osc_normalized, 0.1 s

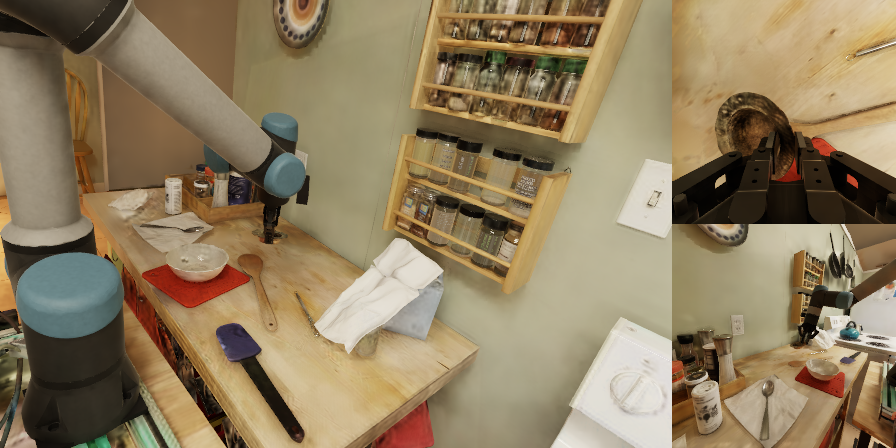R 445 166 124, 15 17 -97, -63 -74 -22, 16. Camera -90 -532 534, 69 62 -38, 71 -68 17

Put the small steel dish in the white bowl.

[-0.162, 0.047, 0.009, -0.045, 0.037, 0.000, 1.00]
